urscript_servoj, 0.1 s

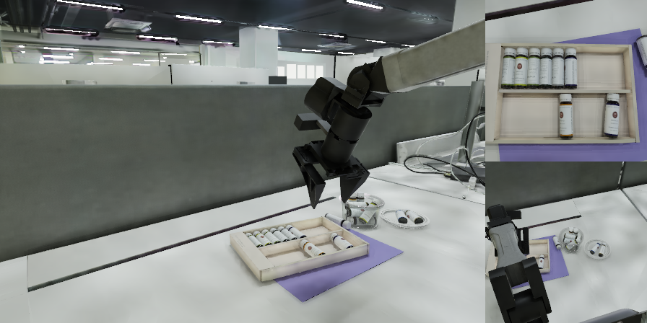R joints 4 130 113 -44 10 15, 522 24 158, 49 -13 -86, -24 -97 1, 74. Camera 138 518 377, 80 -57 -22, -58 -81 -1
servoj([0.0784, 2.2626, 1.9682, -0.7654, 0.1671, 0.2704])
rq_move(0)

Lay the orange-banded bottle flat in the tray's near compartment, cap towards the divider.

servoj([0.0777, 2.2715, 1.9680, -0.7724, 0.1631, 0.2699])
